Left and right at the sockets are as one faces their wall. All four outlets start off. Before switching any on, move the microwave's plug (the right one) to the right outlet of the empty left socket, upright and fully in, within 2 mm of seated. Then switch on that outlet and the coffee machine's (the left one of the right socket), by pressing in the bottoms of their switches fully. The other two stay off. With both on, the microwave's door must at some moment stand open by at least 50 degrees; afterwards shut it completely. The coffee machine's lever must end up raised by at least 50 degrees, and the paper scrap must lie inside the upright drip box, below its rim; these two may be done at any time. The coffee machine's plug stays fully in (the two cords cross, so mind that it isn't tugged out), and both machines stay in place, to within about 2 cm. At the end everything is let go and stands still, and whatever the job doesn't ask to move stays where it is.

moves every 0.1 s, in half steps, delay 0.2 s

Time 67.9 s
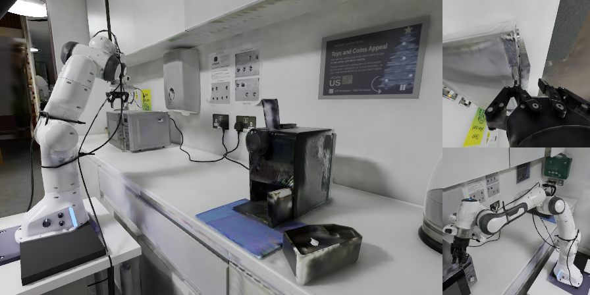C512 R334517645477591535416499446052e372466504

R493554507
R478536500504504501500
R464522493506506501500
R445508482506510501500
R429498469504514499500
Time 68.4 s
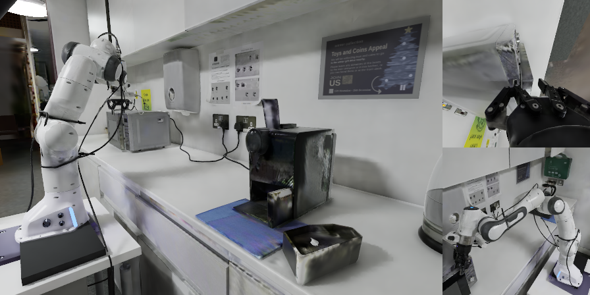C512 R334527644477591535415499447052e372466504

R404494458504520499500
R384492450504526499500
R361492448504530499500
R347492449504532499500
R337492459506534499500
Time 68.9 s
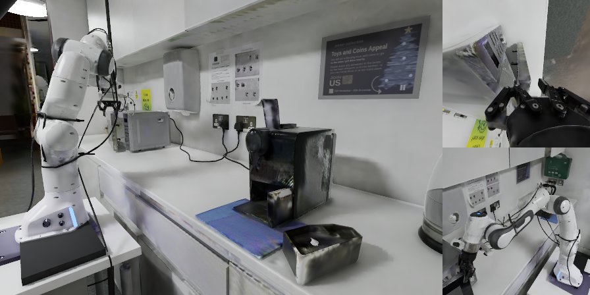C512 R321529638481591537410498457052e366462500

R333492472507536496500
R334494488507536496500
R335494501506534499500
R348494514504532501500
R357498529501528504500
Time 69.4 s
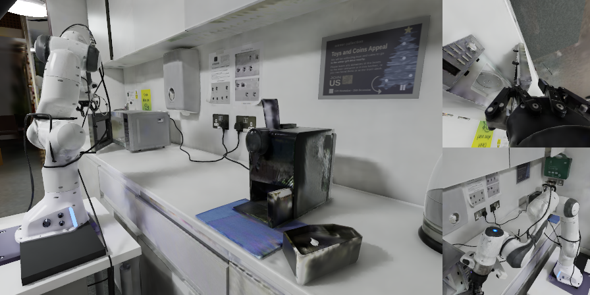C512 R293528629492590542402501479052e354460498

R373504540501524504500
R387510545499520504500
R407514545498516502500
R423516542498512502500
R446516537498508502500
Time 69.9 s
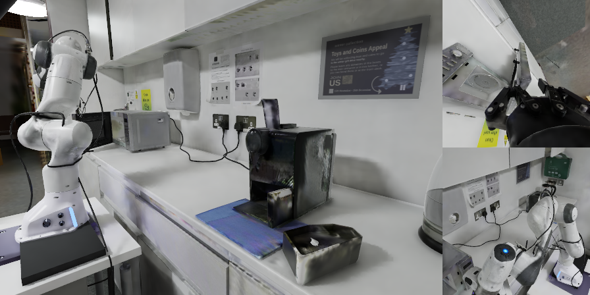C512 R271526629499590544400501496052e346465506

R463516530
R476516525
R482516520
R481516516
R480518514
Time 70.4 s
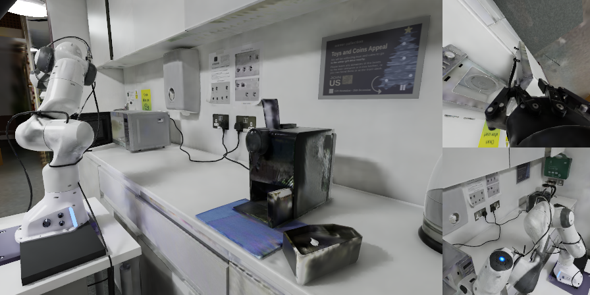C512 R265526632499590544400499501052e343470512

R482518510
R485514509
R493508507
R499500504
R502496502
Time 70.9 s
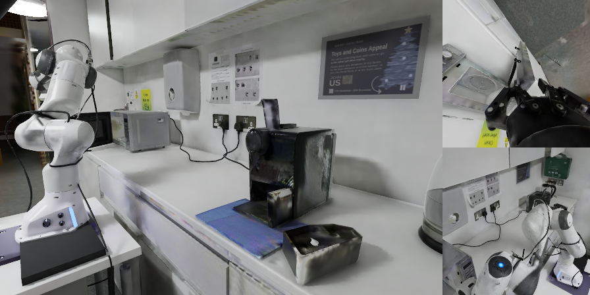C512 R263528634500590543400500501052e341472514

R504494497
R503496495
R503498495
R503498495
R503498495
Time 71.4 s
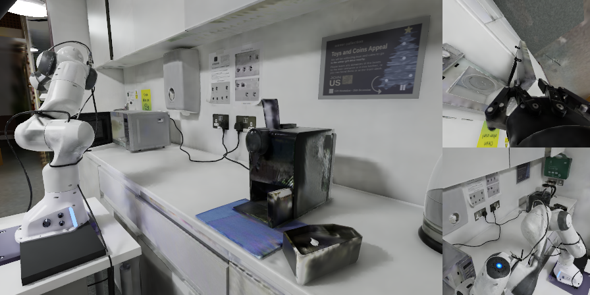C512 R263528635500590544400499501052e341473515

R503498495
R503498495
R503498495
R503498495
R503500495
R503502495
R502504498
R502504498
R525502501500498498500
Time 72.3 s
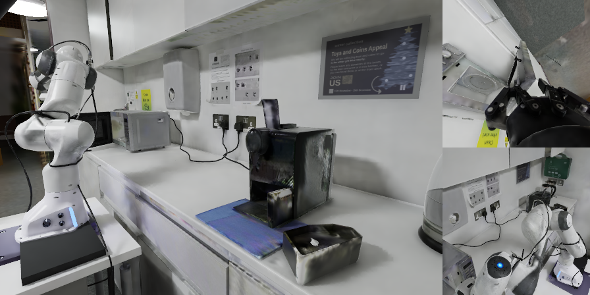C512 R263528634500590544400500501052e341473515

R547502503499496496500
R575500505498492492505
R590498502498488492505
R609498496498480488510
R624496489497474484506
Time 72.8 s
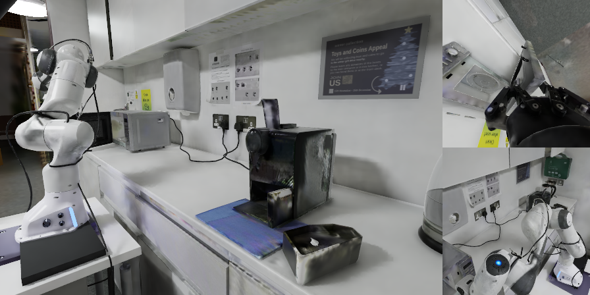C512 R270528635503590543400504499055e343471513

R641494492500468480512
R650492494502466477507
R656492505505464474514
R656492514507462474508
R650492527511460475513
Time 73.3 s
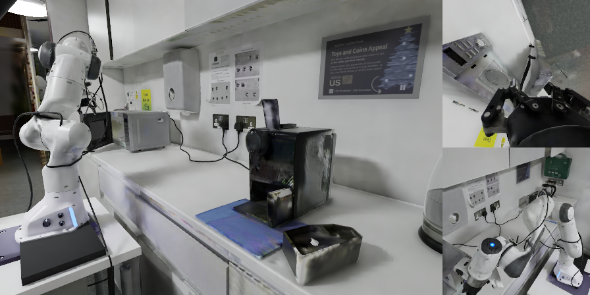C512 R296528636510590543403518483072e351465506

R644490536512460479506
R631492545513460485507
R623492553513462491500
R603492557512466498500
R587490558511468502500
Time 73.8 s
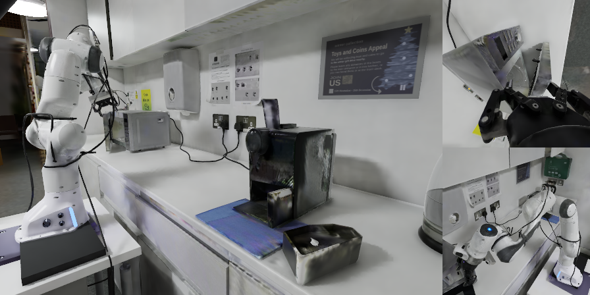C512 R326527642513586550414535463087e358461499

R562490557509472504500
R542492557507476507500
R526492556506480509500
R520490557506482511500
R526488560508486511500
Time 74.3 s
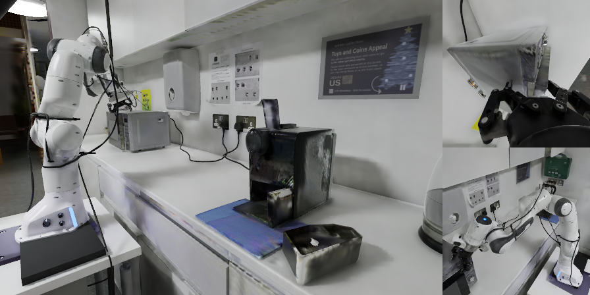C512 R344528649508584554422539452088e363462499

R535488564508490511500
R535488564508492511500
R535488562508494511500
R528488558508494511500
R523488553508496511500
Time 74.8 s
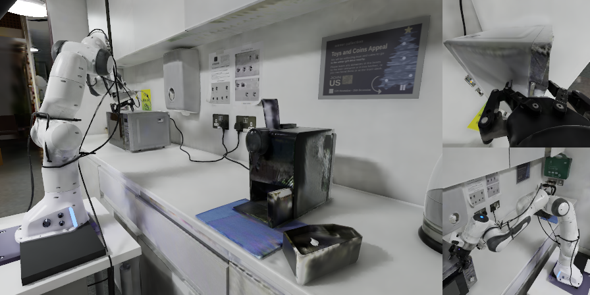C512 R346528652505584554425539447088e366463501

R515486546508496511500
R510486541508496509500
R510486541508498509500
R510486541508498509500
R510486541508498509500
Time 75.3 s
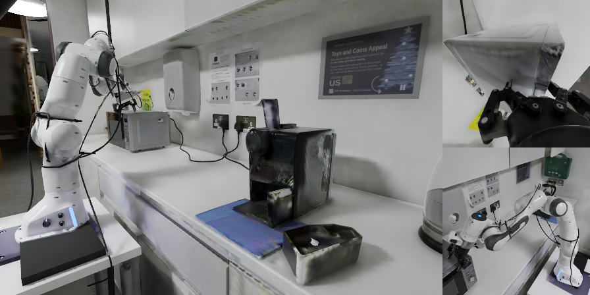C512 R348528654504584554425538446088e367464503

R510486541508498509500
R510486541508498509500
R510486541508498509500
R510486541508498509500
R510486541508498509500
R510486541508498509500
R510486541508498509500
R510486541508498509500
R500500500500500500500
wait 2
R500496502
R501492504
R501490504
R482476502505504503500
R463464497509506506500
R458434472510508508500
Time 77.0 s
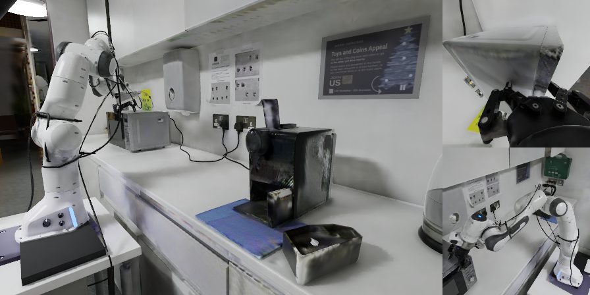C512 R348529653504584554425538446088e367464502

R461412447507506507500
R474406430505504505500
R486412421
R496434427
R500452439
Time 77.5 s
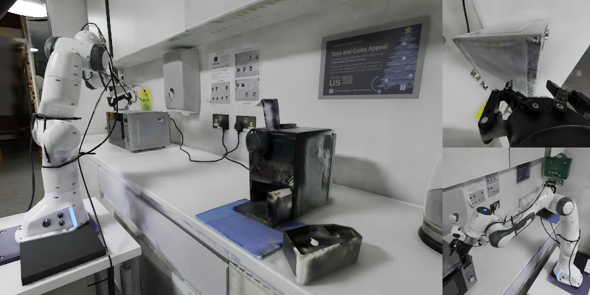C512 R342515648502582557422537450088e362460495

R500476459
R499490476
R498500488
R497502495
R496502499
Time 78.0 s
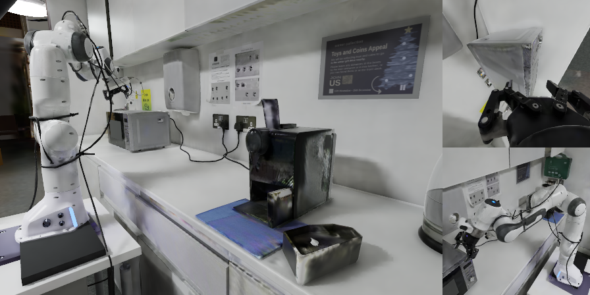C512 R342507640505582557422539451088e354455485

R494498499
R494496499
R494496501
R496496501
hold
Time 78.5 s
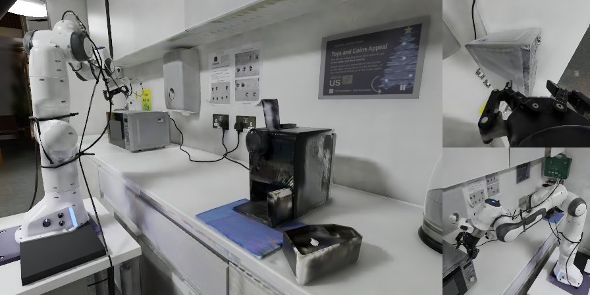C512 R342508639503582557422538450088e353455485

hold
hold
hold
hold
hold
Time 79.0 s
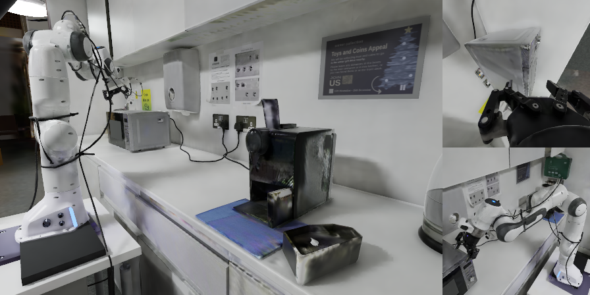C512 R342508639503582557422538450088e353455484

hold
hold
hold
hold
hold
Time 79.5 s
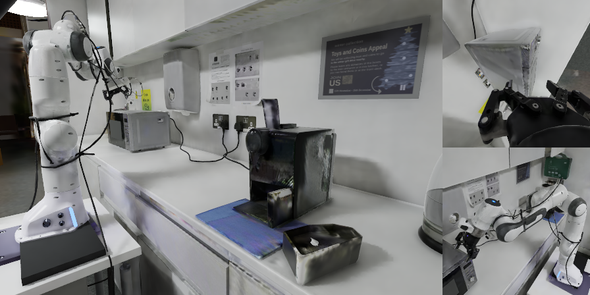C512 R342508639503582557422538450088e353455484

hold
hold
hold
hold
hold
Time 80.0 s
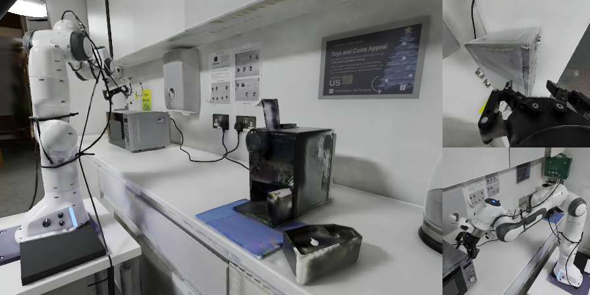C512 R342508639503582557422538450088e353455484

done
